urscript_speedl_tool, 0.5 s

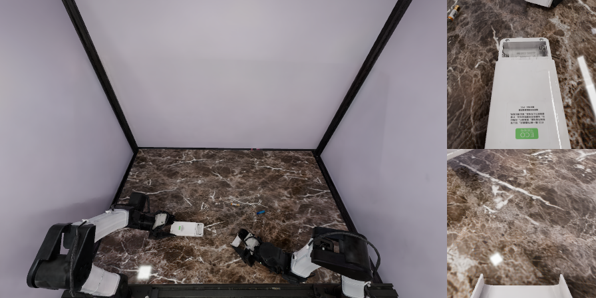R 88 862 278, -72 43 55, 61 0 79, 54. L -187 812 316, 84 54 4, -1 10 -99, 54. Camera 874, 2 72 69, 100 -3 0

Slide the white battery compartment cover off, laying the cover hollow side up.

speedl(in_tool([-0.002, -0.003, 0.003, 0.01, -0.01, -0.01]), a=5) # right
rq_move(140) # right
speedl(in_tool([0.002, 0.000, 0.000, 0.02, 0.00, 0.02]), a=5) # left
rq_move(137) # left
